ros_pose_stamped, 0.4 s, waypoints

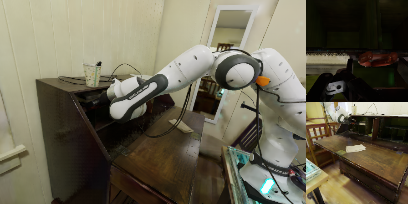R 877 129 140, 84 1 -54, -2 100 0, 71. Camera 353 600 427, 32 -89 -32, -91 -38 16
pose: {position: {x: 0.8769, y: 0.1286, z: 0.1396}, orientation: {x: -0.007, y: 0.878, z: 0.004, w: 0.479}}
gripper: {position: 0.0714}

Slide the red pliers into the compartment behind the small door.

pose: {position: {x: 0.8749, y: 0.1281, z: 0.1408}, orientation: {x: -0.008, y: 0.883, z: 0.003, w: 0.470}}
gripper: {position: 0.0722}
